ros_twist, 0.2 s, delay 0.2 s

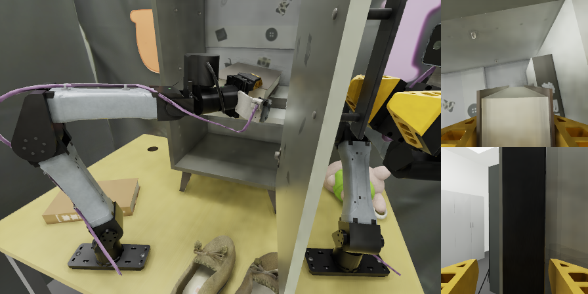R -167 -151 498, -21 89 40, 97 22 1, 49. L 207 -75 401, 63 -77 -6, 8 14 -99, 43. Camera -407 3 561, 89 2 -46, 3 -100 0

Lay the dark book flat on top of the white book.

right_twist: {linear: {x: 0.000, y: 0.000, z: 0.000}, angular: {x: 0.00, y: 0.00, z: 0.00}}
right_gripper: {position: 0.050}
left_twist: {linear: {x: 0.009, y: -0.004, z: -0.006}, angular: {x: 0.00, y: 0.00, z: 0.03}}
left_gripper: {position: 0.000}
